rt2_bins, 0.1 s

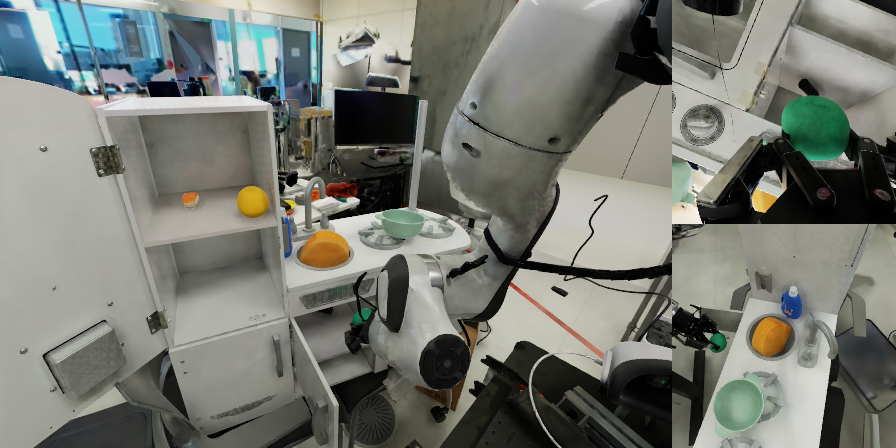R 594 25 -79, 75 -37 -56, 17 91 -37, 53. Camera 216 425 426, 69 -58 -43, -64 -77 0

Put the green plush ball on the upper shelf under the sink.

0 134 131 118 127 126 136 216
